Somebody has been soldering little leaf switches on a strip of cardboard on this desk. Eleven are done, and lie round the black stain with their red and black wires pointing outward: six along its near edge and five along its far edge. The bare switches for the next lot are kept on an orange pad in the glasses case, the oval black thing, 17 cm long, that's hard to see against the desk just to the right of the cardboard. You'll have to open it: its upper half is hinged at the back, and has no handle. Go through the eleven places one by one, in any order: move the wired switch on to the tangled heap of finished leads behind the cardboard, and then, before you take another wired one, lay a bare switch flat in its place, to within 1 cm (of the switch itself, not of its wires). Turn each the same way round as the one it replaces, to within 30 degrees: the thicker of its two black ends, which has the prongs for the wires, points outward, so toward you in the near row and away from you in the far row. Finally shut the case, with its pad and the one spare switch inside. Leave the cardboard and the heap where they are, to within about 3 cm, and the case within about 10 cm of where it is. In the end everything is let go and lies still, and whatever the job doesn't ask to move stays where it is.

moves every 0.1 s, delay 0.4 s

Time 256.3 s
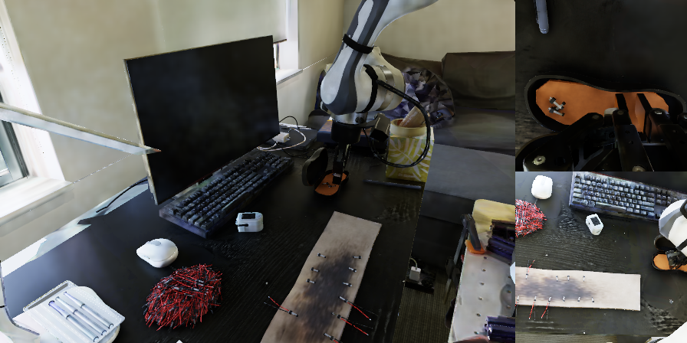C526 R548620466490600502466499406015e589466402

R491509509502500502500
R491509509502500503500
R491509509502500503500
R491509509502500503500
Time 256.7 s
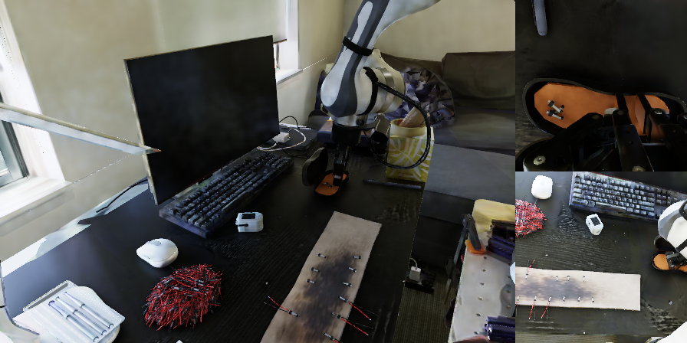C526 R548622466491600502466499406015e589467403

R492509509502501502500
R491508509502501502500
R491508509502501502500
R491507509502501502500
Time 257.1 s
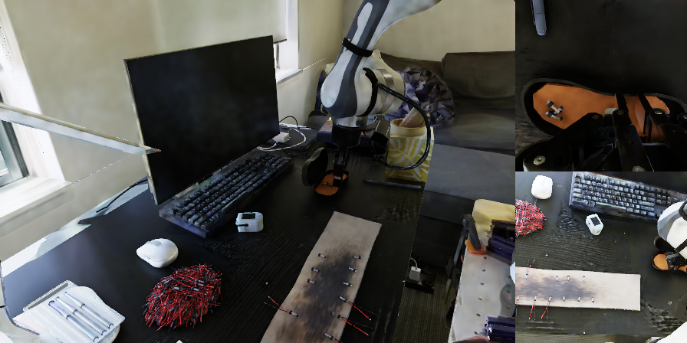C526 R548622466490599503467499406015e589467403

R492507508
R495506505
R497503504
hold
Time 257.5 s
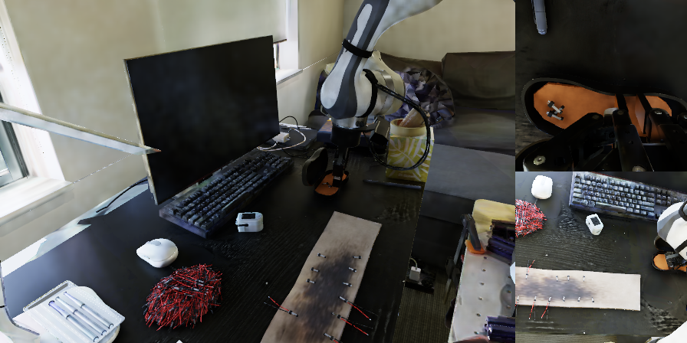C526 R547623467490599504467500406015e588468404

hold
hold
hold
hold
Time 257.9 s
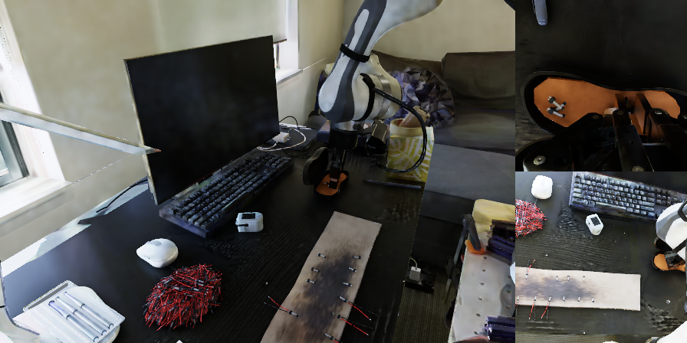C526 R546624468489599504466500406015e588470406

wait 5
R500500498500500500485
R501500498500500500485
R501500498500499500488
R501500499500500500495
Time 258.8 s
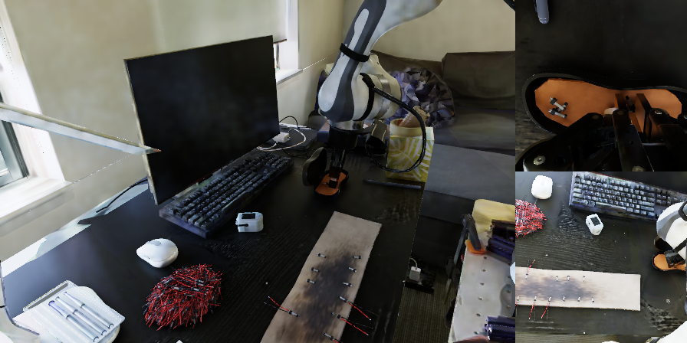C526 R546624469488599504466500406015e588470406

R502500499500500500495
R502500499500500500495
R502497499
R502494499
